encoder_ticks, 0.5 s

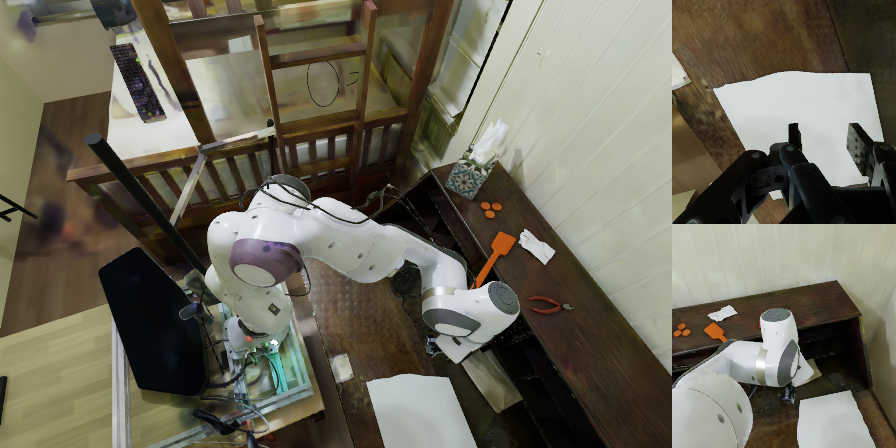R joints 35 8 -67 -123 -2 123 86, 438 -295 243, -16 -9 -98, 90 -43 -10, 40. Camera 116 -336 1182, 18 49 -85, 94 -35 0
2446,2138,1289,648,2025,3446,3024,40

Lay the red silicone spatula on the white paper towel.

2441,2181,1357,831,2268,3357,3227,40
